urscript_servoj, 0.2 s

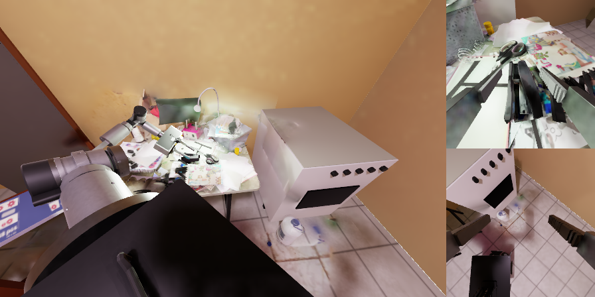R joints 166 -87 -75 -93 -13 137 -22, 597 -381 274, 50 0 -87, -1 -100 -1, 92. L joints -73 -33 59 -83 -111 87 85, 446 564 66, 40 -71 -58, -89 -46 -5, 58. Torso joints 584. Base. Head 42 42. Camera 128 40 620, 56 49 -66, 66 -75 0
servoj([2.8931, -1.5270, -1.3078, -1.6164, -0.2293, 2.3895, -0.3768]) # right
rq_move(0) # right
servoj([-1.2698, -0.5812, 1.0355, -1.4519, -1.9358, 1.5193, 1.4834]) # left
rq_move(94) # left
set_torso([0.584])
set_base([0.000, 0.000, 0.0000])
set_head([0.7326, 0.7316])

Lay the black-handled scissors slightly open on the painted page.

servoj([-1.2892, -0.4922, 1.0854, -1.5547, -1.8884, 1.4998, 1.4130]) # left
rq_move(110) # left
set_base([0.000, 0.000, 0.0003])
